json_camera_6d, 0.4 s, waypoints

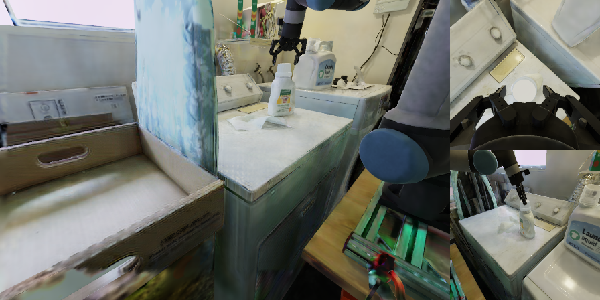R 267 -388 807, 3 68 73, 100 1 -5, 85. Camera 254, -1 -89 -45
{"arm": {"position": [0.267, -0.388, 0.807], "rotation": [0.040, -0.729, 0.683, 0.999, 0.010, -0.047], "gripper": 0.085}}

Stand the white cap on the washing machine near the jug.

{"arm": {"position": [0.266, -0.375, 0.812], "rotation": [0.036, -0.728, 0.685, 0.999, 0.008, -0.044], "gripper": 0.085}}
